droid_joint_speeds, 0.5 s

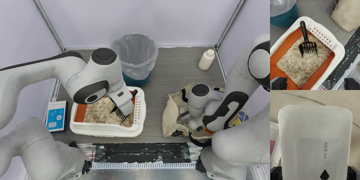R joints -60 9 9 -173 -60 171 86, 215 -291 39, -9 -13 -99, 44 -89 7, 77. L joints 0 -39 -1 -158 1 119 45, 200 111 320, 2 1 -100, -80 -60 -2, 78. Camera -123 15 956, 50 2 -86, -1 -100 -3

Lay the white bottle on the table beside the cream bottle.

[0.00, 0.01, -0.02, 0.00, -0.03, 0.02, 0.01, 0.08, 0.00, 0.00, 0.00, 0.00, 0.00, 0.00, 0.00, 0.00]
